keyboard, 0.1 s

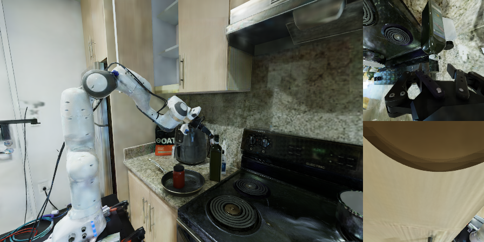R 184 235 921, 73 68 11, -15 0 99, 66. Camera 541, 0 15 99, 100 1 0

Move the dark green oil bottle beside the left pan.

> d4 f4 w1
